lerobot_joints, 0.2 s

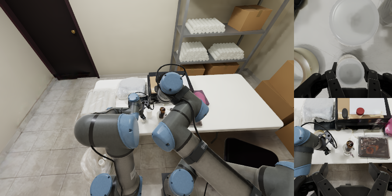R joints -44 -54 -110 -86 70 43, 372 -139 434, 47 -1 -88, -1 -100 1, 87. L joints -94 -108 -118 -38 82 55, 514 -1 48, 9 -15 -98, -87 -50 0, 54. Camera -82 -50 982, 66 0 -75, -4 -100 -3
{"right_j1.pos": -43.5, "right_j2.pos": -54.0, "right_j3.pos": -109.8, "right_j4.pos": -86.3, "right_j5.pos": 69.7, "right_j6.pos": 42.7, "right_grip.pos": 100, "left_j1.pos": -93.8, "left_j2.pos": -108.2, "left_j3.pos": -118.3, "left_j4.pos": -37.7, "left_j5.pos": 81.6, "left_j6.pos": 54.9, "left_grip.pos": 61}

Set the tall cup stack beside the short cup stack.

{"right_j1.pos": -43.5, "right_j2.pos": -54.0, "right_j3.pos": -109.8, "right_j4.pos": -86.3, "right_j5.pos": 69.7, "right_j6.pos": 42.7, "right_grip.pos": 100, "left_j1.pos": -94.7, "left_j2.pos": -110.0, "left_j3.pos": -117.5, "left_j4.pos": -36.6, "left_j5.pos": 81.6, "left_j6.pos": 54.1, "left_grip.pos": 46}
